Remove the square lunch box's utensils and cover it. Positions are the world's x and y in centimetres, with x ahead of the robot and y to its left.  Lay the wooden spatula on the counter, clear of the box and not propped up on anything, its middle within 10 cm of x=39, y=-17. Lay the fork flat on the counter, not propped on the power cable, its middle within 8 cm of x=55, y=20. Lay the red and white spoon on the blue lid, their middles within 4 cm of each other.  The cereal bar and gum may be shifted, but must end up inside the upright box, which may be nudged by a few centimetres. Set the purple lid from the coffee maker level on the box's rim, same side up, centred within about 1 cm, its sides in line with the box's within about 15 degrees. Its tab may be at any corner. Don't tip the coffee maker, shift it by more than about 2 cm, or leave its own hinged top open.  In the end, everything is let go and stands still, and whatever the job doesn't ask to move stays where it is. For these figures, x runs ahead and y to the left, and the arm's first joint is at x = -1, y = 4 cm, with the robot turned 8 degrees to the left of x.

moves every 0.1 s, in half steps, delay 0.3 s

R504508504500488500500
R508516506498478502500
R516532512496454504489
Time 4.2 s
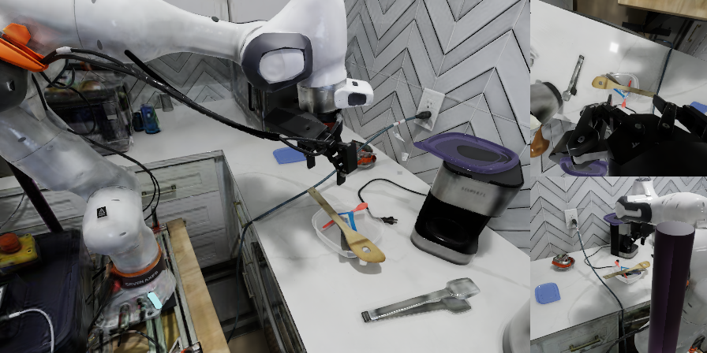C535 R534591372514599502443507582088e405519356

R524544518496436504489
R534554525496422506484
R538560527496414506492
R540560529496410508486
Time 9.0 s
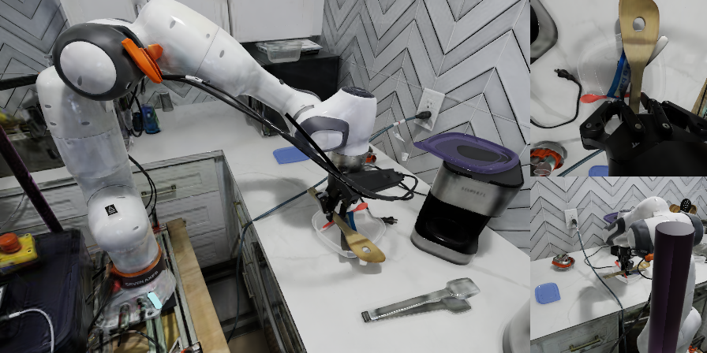C535 R548633384500600500407500463040e437522370

R496496500500500500476
R498496500500500500476
R498496500500500500476
hold
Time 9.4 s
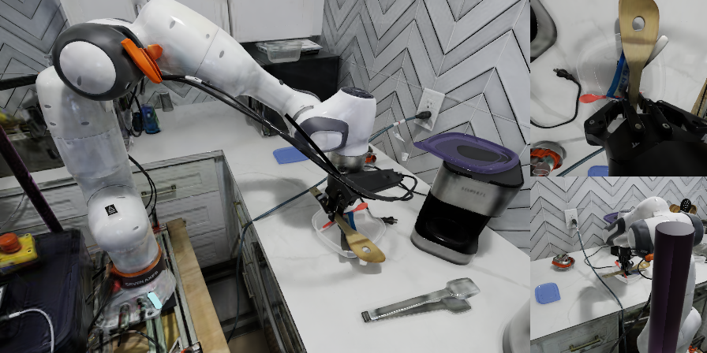C535 R548634383500600500407500462024e437522370

hold
hold
hold
R500478500
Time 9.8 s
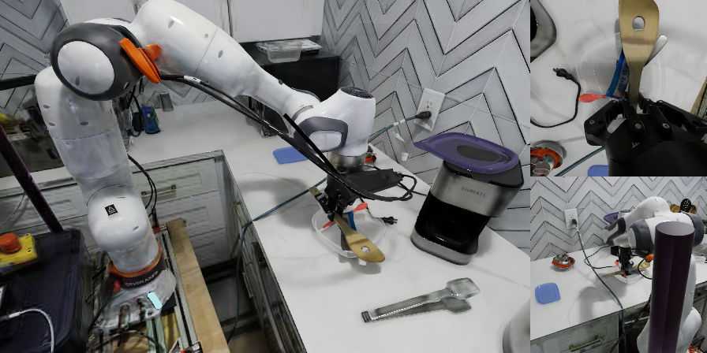C535 R547633384500600500407500462024e437522370

R500456500
R478432474
R459414447498504502490
R428434407498508502490
R404460376498512502490
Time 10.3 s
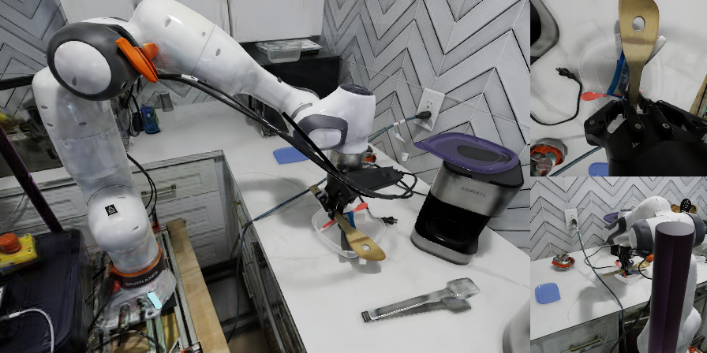C535 R547631384501600501408501462024e435522368

R384490360498512502490
R374506358500512502490
R388538384500510502490
R408566408502506500490
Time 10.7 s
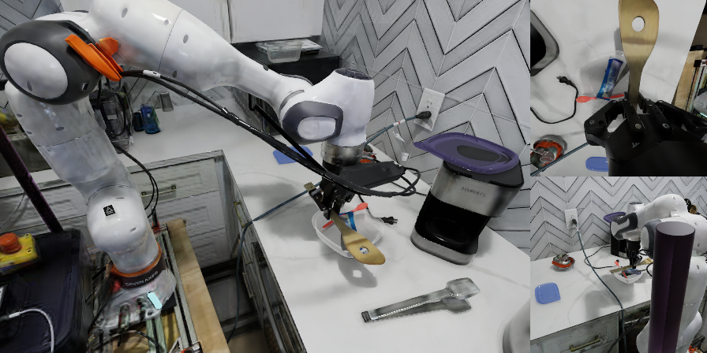C535 R539622371501600500407500464024e425520362

R443586449
R472596476
R492582490
R504568492
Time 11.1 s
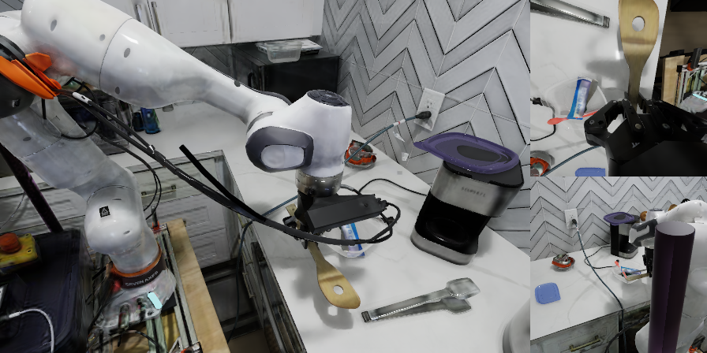C535 R524627353499600501405499470024e412519354

R512550490
R514538488
R514526488
R514520490
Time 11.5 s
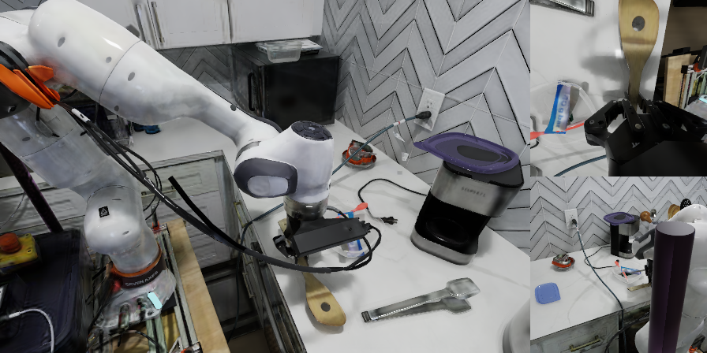C535 R519639352500600501405500469024e413519353

R514512492
R514508494
R514506494500502500514
R514506494500502500514
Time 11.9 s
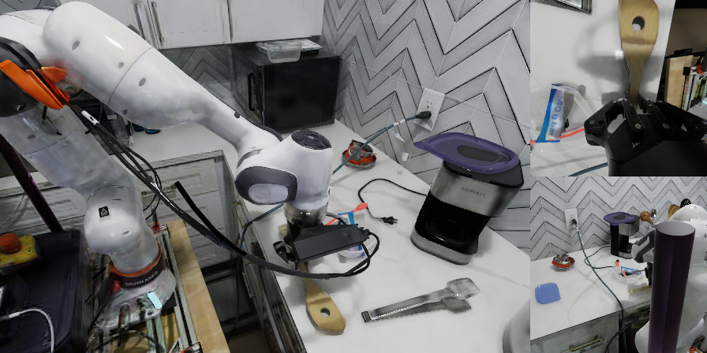C535 R520643351500600500405500469024e415519355

R512506494500502500514
R512506496500500500506
R510504496
R508500498
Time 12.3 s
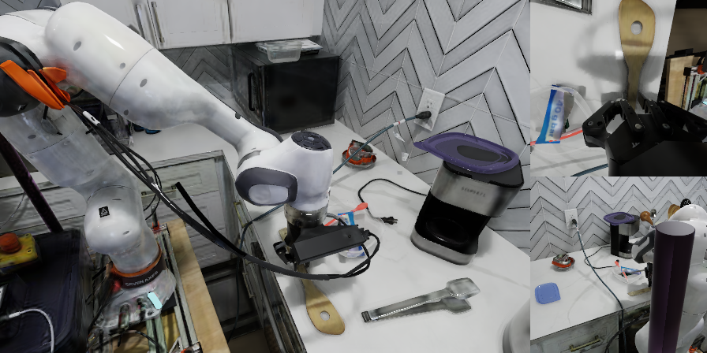C535 R520643351500600500405500469035e416519355

R506498498
hold
hold
hold
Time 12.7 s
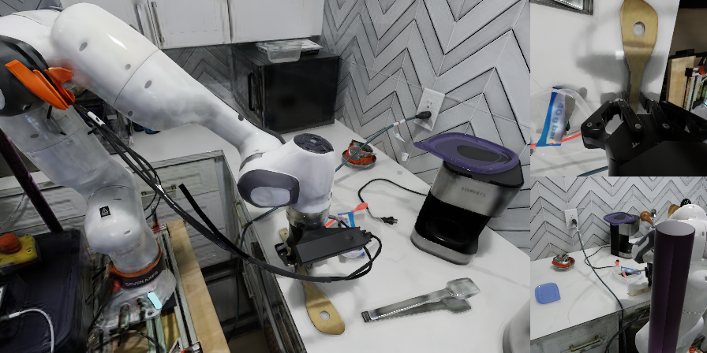C535 R521644351500600500405500469037e418519355

hold
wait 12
R498476500
R500454500
R504408504502506498500
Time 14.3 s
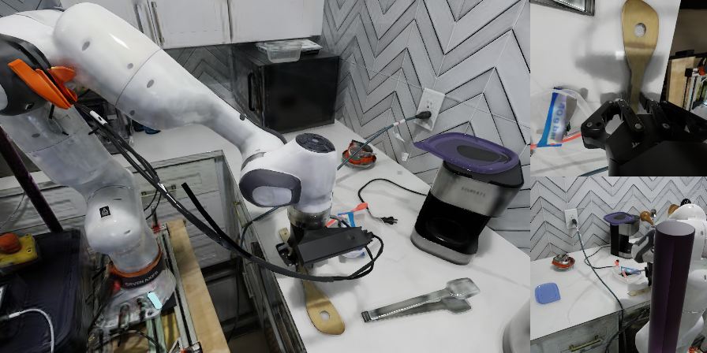C535 R521644351500600500405500469037e418519355

R508370508502512498500
R518374526508538496500
R525394540514564496500
R531434551520580496500
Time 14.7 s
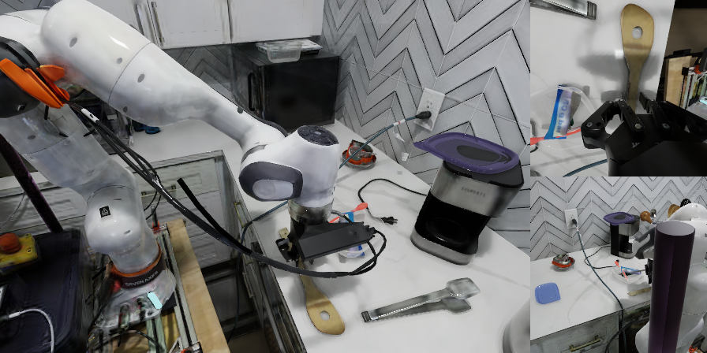C535 R521637351499600501405499469037e415519354

R535468553522588500500
R537492553522590502489
R541502553520592500489
R549508551520594500492
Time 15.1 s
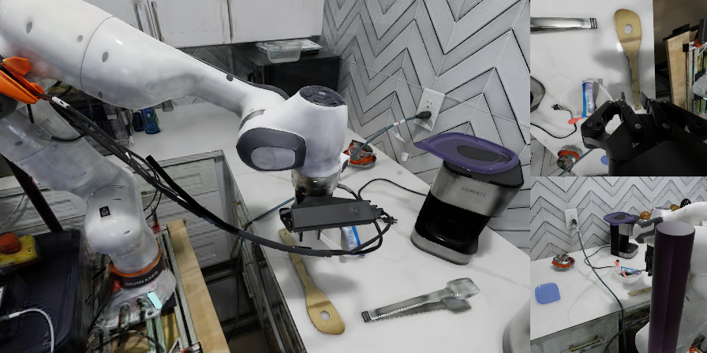C535 R525621359504599513400503502037e408520352

R549516551520594500500
R547520549520594500500
R545524547520594500500
R541522543518586498500
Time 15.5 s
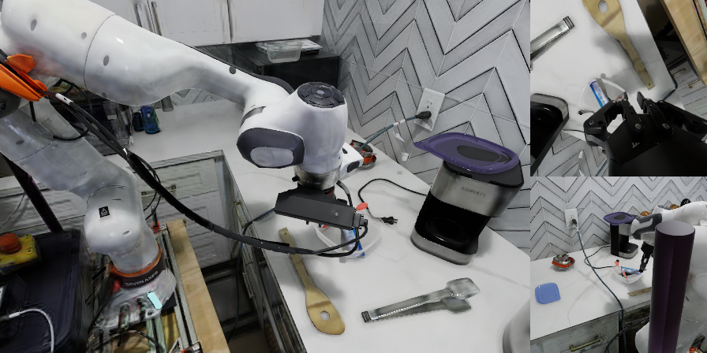C535 R530619367510597523408500540026e408519352

R535522539516580498500
R530520529512566500500
R524518520510554500500
R520516512506542500500
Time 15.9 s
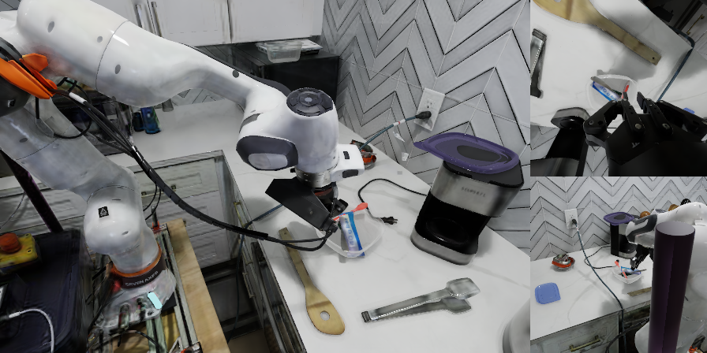C535 R536620375521594528433492574026e409519354

R516516504504532500500
R512516500500522500500
R510516496498516500500
R510516494496512500500
